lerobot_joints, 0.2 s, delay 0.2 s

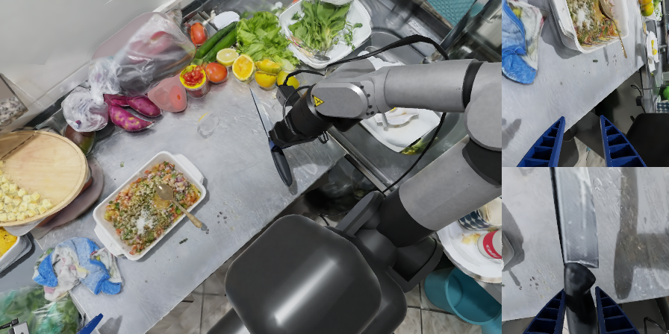R joints -14 -148 19 -133 21 -36 114, 281 -250 153, 20 28 -94, -40 -85 -34, 27. L joints 39 97 25 -91 -23 -79 -54, 271 337 134, 14 -82 -55, -21 -57 79, 36. Camera 123 -4 959, 20 -19 -96, -69 -73 0
{"right_j1.pos": -13.5, "right_j2.pos": -147.9, "right_j3.pos": 18.7, "right_j4.pos": -132.7, "right_j5.pos": 21.0, "right_j6.pos": -36.1, "right_j7.pos": 114.3, "right_grip.pos": 27, "left_j1.pos": 38.9, "left_j2.pos": 96.8, "left_j3.pos": 25.3, "left_j4.pos": -91.1, "left_j5.pos": -22.6, "left_j6.pos": -78.9, "left_j7.pos": -54.4, "left_grip.pos": 35}

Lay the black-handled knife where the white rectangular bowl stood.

{"right_j1.pos": -31.3, "right_j2.pos": -126.5, "right_j3.pos": 28.8, "right_j4.pos": -126.8, "right_j5.pos": 29.2, "right_j6.pos": -44.0, "right_j7.pos": 110.1, "right_grip.pos": 0, "left_j1.pos": 38.9, "left_j2.pos": 96.8, "left_j3.pos": 25.3, "left_j4.pos": -91.1, "left_j5.pos": -22.6, "left_j6.pos": -78.9, "left_j7.pos": -54.4, "left_grip.pos": 36}
